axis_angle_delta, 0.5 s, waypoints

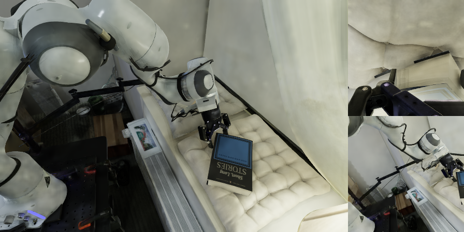R 670 32 76, 21 -51 -83, 93 38 0, 85. Camera 369 -366 688, 19 69 -70, 96 -26 0

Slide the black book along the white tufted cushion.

position: 2.2 -8.4 -0.9; rotation: 0.09 0.02 -1.00 12.2; gripper: 8.5
